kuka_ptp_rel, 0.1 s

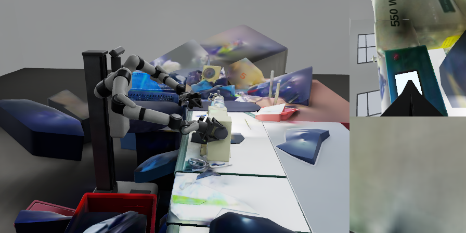R joints -34 66 -31 -85 -15 -15 -11, 618 -366 179, 89 27 -37, 38 0 92, 69. L joints -47 51 -59 -112 -33 -5 -3, 509 -5 195, 58 -77 -25, -14 21 -97, 0. Camera 548 -1809 788, -11 93 -34, 99 11 0

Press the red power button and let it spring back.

R: PTP_REL {A1 1.85, A2 -1.31, A3 1.21, A4 0.93, A5 -2.85, A6 -0.66, A7 5.43}
R: GRIP(65.9)
L: PTP_REL {A1 -0.04, A2 -2.32, A3 0.31, A4 1.31, A5 -0.07, A6 0.48, A7 -0.40}
